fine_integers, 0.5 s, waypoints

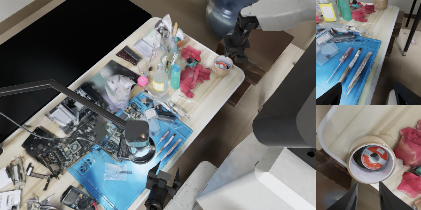R 373 -507 108, 4 3 -100, 71 71 5, 28. L 262 41 76, 32 -88 -35, -94 -34 0, 68. Camera 186 186 941, 28 -32 -90, -75 -66 0
37270,-50725,10751,11922,28793,739,2770,26180,4114,7609,17603,-12402,12204,6790

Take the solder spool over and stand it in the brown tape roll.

37122,-50691,11472,11927,28854,796,2684,26189,4130,7579,17613,-12424,12204,6978
